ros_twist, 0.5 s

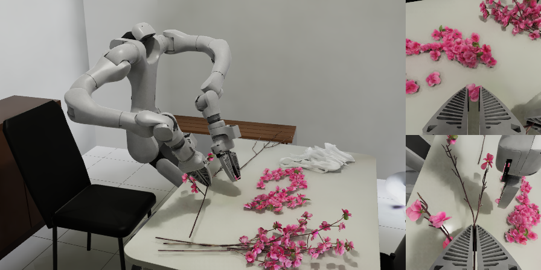R 420 -309 78, 33 46 -83, 92 4 39, 5. L 506 -221 78, 44 -22 -87, -37 -93 5, 23. Camera 908 -1736 831, -32 88 -34, 94 34 0

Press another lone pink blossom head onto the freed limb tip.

right_twist: {linear: {x: 0.005, y: 0.003, z: 0.000}, angular: {x: 0.00, y: 0.00, z: 0.00}}
right_gripper: {position: 0.004}
left_twist: {linear: {x: -0.039, y: 0.006, z: 0.042}, angular: {x: -0.11, y: -0.09, z: -0.14}}
left_gripper: {position: 0.019}
